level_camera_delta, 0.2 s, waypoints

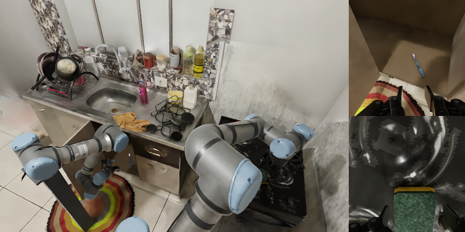R 442 874 557, -24 97 -1, 5 0 -100, 87. L -483 1357 926, 0 67 75, 100 0 0, 41. Camera 1628, 0 66 75, 100 0 0

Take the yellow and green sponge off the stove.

R498508501500500500501 L500500500500500500499
